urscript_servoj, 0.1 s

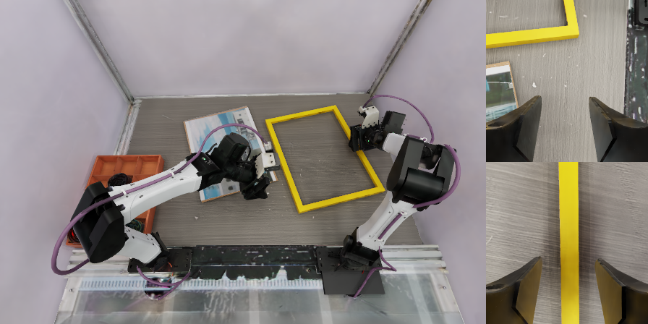R joints -22 109 64 -3 -21 -29, 440 -432 42, 70 10 -70, 22 -97 8, 56. L joints -49 85 60 -19 33 19, 192 -36 163, -1 -81 -58, -99 -8 12, 51. Camera -115 14 859, 50 2 -87, 0 -100 -2
servoj([-0.3851, 1.9094, 1.1103, -0.0556, -0.3629, -0.5055]) # right
rq_move(94) # right
servoj([-0.8568, 1.4910, 1.0484, -0.3272, 0.5707, 0.3355]) # left
rq_move(107) # left

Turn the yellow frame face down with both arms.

servoj([-0.3882, 1.9352, 1.0794, 0.0049, -0.3630, -0.5076]) # right
rq_move(110) # left
